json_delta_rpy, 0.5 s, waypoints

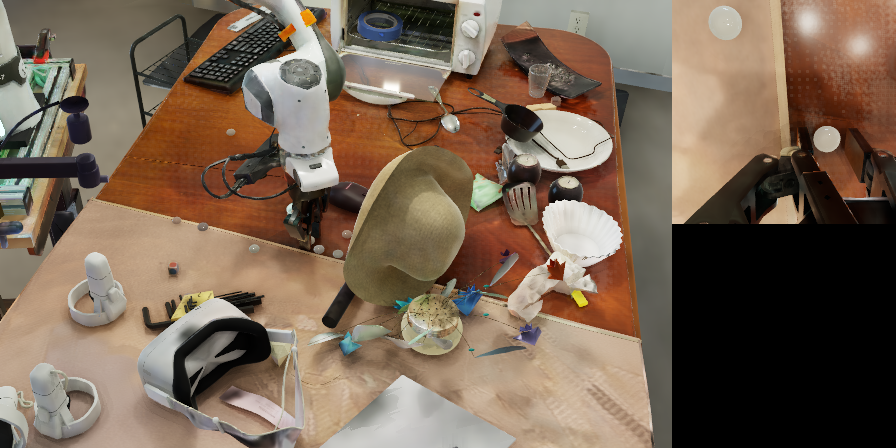R 582 -264 13, 2 -1 -100, 50 87 0, 32. Camera 560 -1400 1009, 5 76 -65, 100 -6 0

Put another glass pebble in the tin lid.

{"arm": {"position": {"x": -1.6, "y": 0.9, "z": 3.2}, "rotation": {"roll": 0.1, "pitch": 0.3, "yaw": 0.3}, "grip": 0.15}}
